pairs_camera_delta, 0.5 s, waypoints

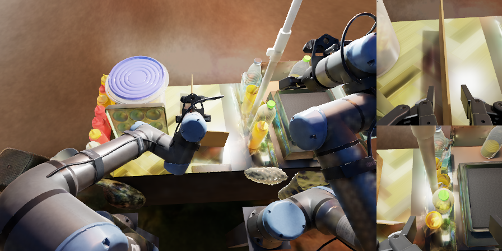R 350 -122 717, 0 4 100, 100 -4 0, 88. L 20 -39 934, 1 -16 99, 100 -2 -2, 35. Camera 984, -2 -51 -86

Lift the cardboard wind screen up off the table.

L: position x=+3 y=+11 z=+51 rotation rx=+0.7 ry=-1.8 rz=+0.5 grip=-13
